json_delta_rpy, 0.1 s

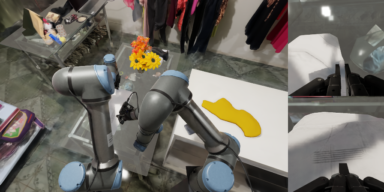R 414 192 29, 24 72 -65, 95 -32 0, 0. L 679 226 13, -1 -1 -100, 95 -31 0, 9. Camera -95 -11 1031, 56 2 -83, 1 -100 -2

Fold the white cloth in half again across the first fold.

{"right": {"position": {"x": -0.1, "y": 0.3, "z": -1.6}, "rotation": {"roll": 0.2, "pitch": -0.1, "yaw": 0.2}}, "left": {"grip": 0.00}}
